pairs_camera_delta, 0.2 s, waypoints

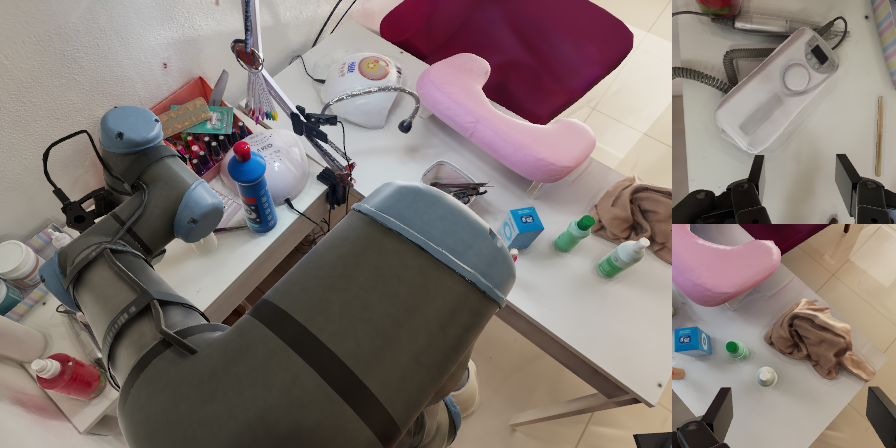R 648 -92 572, -2 4 100, 100 -7 3, 88. L -366 56 806, -32 59 74, -70 -67 23, 50. Camera 867, 0 -49 -87

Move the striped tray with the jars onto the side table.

R: grip=+1 | L: position x=-75 y=-8 z=+16 rotation rx=-1.0 ry=-0.2 rz=-10.0 grip=-1
